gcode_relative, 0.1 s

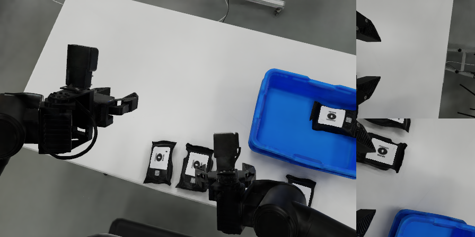R 324 -76 133, 45 2 -89, 27 -96 11, 90. L 401 201 263, 57 -13 -81, -1 -99 15, 59. Camera 152 -1 1013, 29 8 -95, 25 -97 0

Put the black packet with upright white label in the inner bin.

T1 G91 G1 X-8.1 Y9.4 Z-2.3 A0.6 B1.0 C-2.0 S90.1
T2 G91 G1 X0.0 Y0.0 Z0.0 A0.0 B0.0 C0.0 S59.5
